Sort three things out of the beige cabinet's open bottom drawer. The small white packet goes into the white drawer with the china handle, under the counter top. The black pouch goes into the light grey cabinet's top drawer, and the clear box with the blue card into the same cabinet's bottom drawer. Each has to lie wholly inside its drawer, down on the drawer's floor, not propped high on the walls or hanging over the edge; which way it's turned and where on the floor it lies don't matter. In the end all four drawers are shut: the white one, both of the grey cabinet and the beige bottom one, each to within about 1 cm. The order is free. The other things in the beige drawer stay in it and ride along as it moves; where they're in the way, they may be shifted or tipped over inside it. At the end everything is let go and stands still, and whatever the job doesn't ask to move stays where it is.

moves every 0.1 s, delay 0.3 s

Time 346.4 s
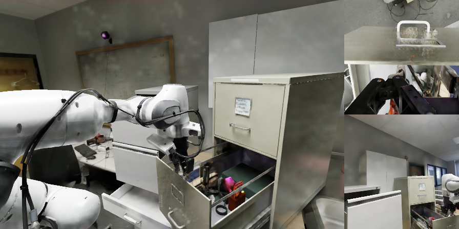C513 R504595394505600503446500584057e410529313

R441522460496500505500
R448522465496500505500e456531481
R460521474496500505500
R470520481496500505500
R477519487497500505500
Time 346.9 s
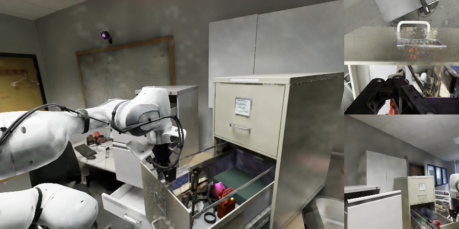C513 R488595383504600503446500584057e397539302

R481518490497499505500
R482518490496499505500
R482518491496499505500
R482518491496499505500
R482518491496499505500
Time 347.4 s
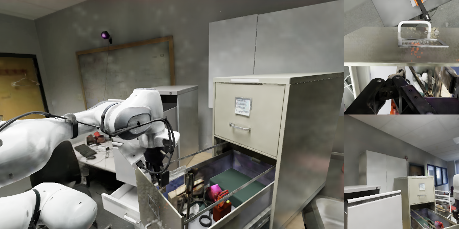C513 R484596380505600503447500585057e392544299

R482518491497499505500
R482518491497499505500
R482518491497499505500
R482518491497499505500
R482518491497499505500
R482518491497499505500
R500500500500500500500
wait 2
R499502500
R498504500
R498505500e500500500
R498505500e500500500
R499503500e499497503
R505496501499501499500e496489510
R514486503498503497500e492477522
R525475507497505495500e489463539
R536465514496505493500e489449557
R545460523495505493500e494438576
